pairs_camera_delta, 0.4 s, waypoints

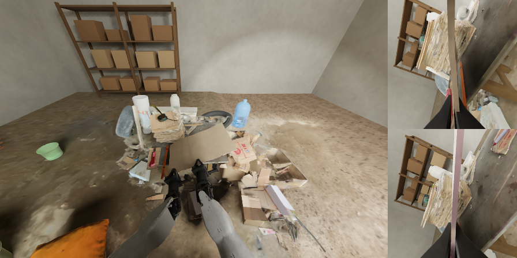R 27 192 743, -11 -58 81, 41 71 57, 3. L -125 258 769, -12 -58 81, 41 72 57, 3. Base. Camera 727, 0 -81 -58

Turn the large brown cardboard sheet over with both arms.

R: position x=+13 y=+42 z=+29 rotation rx=-2.0 ry=-7.0 rz=+11.0 grip=-3 | L: position x=+1 y=+12 z=+9 rotation rx=-2.1 ry=-7.0 rz=+11.1 grip=-3 | base forward=+0 left=+0 turn_left=+0.0
